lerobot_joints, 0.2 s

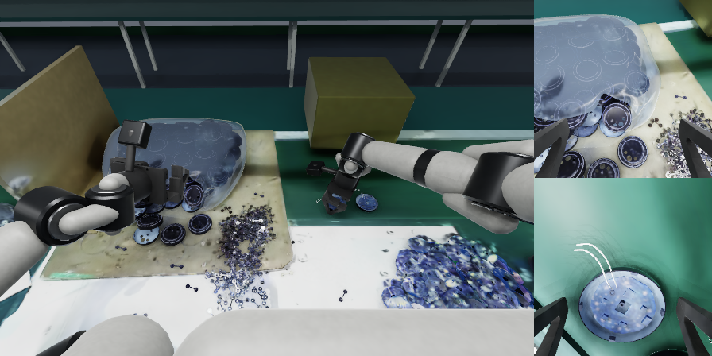R joints -46 16 -58 -56 7 48 -43, 563 -143 7, 5 9 -99, 87 -50 0, 87. L joints 52 79 65 -147 93 30 16, 455 273 236, 85 -18 -50, -20 -98 0, 89. Torso joints 649. Base. Camera 65 59 622, 69 0 -72, 0 -100 0
{"right_j1.pos": -45.9, "right_j2.pos": 15.7, "right_j3.pos": -58.4, "right_j4.pos": -56.0, "right_j5.pos": 6.8, "right_j6.pos": 48.4, "right_j7.pos": -42.8, "right_grip.pos": 97, "left_j1.pos": 52.1, "left_j2.pos": 79.3, "left_j3.pos": 64.5, "left_j4.pos": -147.3, "left_j5.pos": 92.9, "left_j6.pos": 29.7, "left_j7.pos": 16.3, "left_grip.pos": 99, "t1.pos": 649.2, "forward.pos": 0.0, "left.pos": 0.0, "turn_left.pos": 0.0}

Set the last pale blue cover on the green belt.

{"right_j1.pos": -45.9, "right_j2.pos": 16.1, "right_j3.pos": -58.4, "right_j4.pos": -57.3, "right_j5.pos": 6.9, "right_j6.pos": 48.7, "right_j7.pos": -42.8, "right_grip.pos": 98, "left_j1.pos": 52.1, "left_j2.pos": 79.3, "left_j3.pos": 64.5, "left_j4.pos": -147.3, "left_j5.pos": 92.9, "left_j6.pos": 29.7, "left_j7.pos": 16.3, "left_grip.pos": 99, "t1.pos": 649.2, "forward.pos": -0.1, "left.pos": 0.0, "turn_left.pos": 0.0}
